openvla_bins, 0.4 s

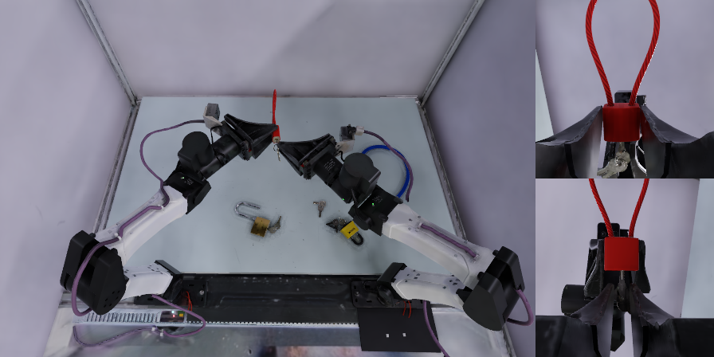R 40 -75 763, -63 -68 37, 11 39 91, 14. L 7 -114 782, 74 -62 26, -1 -40 -92, 32. Camera 966, 0 -51 -86

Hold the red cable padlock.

127 126 129 128 128 128 0 127 127 129 128 128 128 1
